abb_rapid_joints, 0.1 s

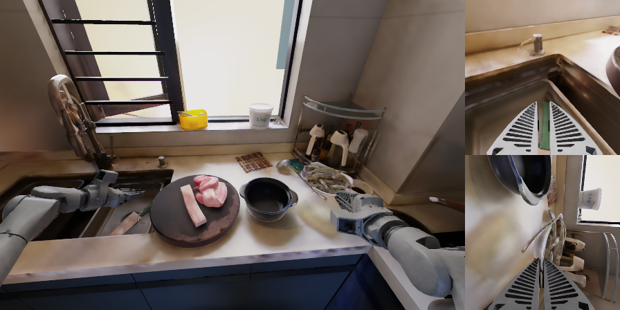R joints -91 -29 12 -148 -69 -21 43, 492 -338 130, 90 -9 -43, 43 3 90, 5. L joints 40 42 -4 -72 -16 28 -45, 661 431 -21, 73 -32 -60, -40 -92 0, 19. Base. Camera 46 23 580, 84 -1 -54, 0 -100 1
T_ROB_R: MoveAbsJ [-91.0,-29.3,11.8,-148.0,-69.5,-21.4,43.2], vmax, fine, tool0;
T_ROB_R: g_MoveTo 4.7;
T_ROB_L: MoveAbsJ [39.6,42.4,-3.8,-72.3,-15.7,27.7,-44.6], vmax, fine, tool0;
T_ROB_L: g_MoveTo 19.4;
Set_base [0.0,0.0,0.0];

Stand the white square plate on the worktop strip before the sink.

T_ROB_R: MoveAbsJ [-91.1,-29.3,12.0,-148.4,-69.6,-21.3,42.7], vmax, fine, tool0;
T_ROB_R: g_MoveTo 0.0;
T_ROB_L: g_MoveTo 20.0;
Set_base [-0.1,-0.2,0.0];
